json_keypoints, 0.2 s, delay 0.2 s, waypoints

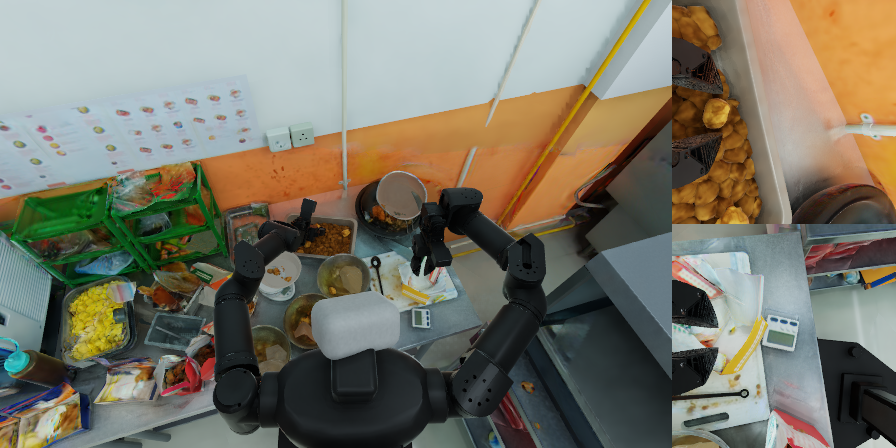R 410 -260 194, -22 -2 -97, -10 99 0, 19. L 712 101 33, 62 -26 -74, -39 -92 0, 39. Camera -114 29 1268, 56 -1 -83, -2 -100 -1
{"right": {"points": [437.2, -257.6, 311.1, 412.2, -279.3, 194.1, 408.2, -240.4, 194.2]}, "left": {"points": [637.9, 132.0, 121.5, 700.6, 73.5, 32.5, 723.8, 127.8, 32.7]}}

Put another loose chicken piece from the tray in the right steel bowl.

{"right": {"points": [437.2, -257.7, 310.9, 412.5, -279.8, 193.9, 408.4, -240.5, 194.0]}, "left": {"points": [637.8, 132.4, 120.1, 702.2, 79.7, 30.7, 719.9, 121.1, 30.5]}}
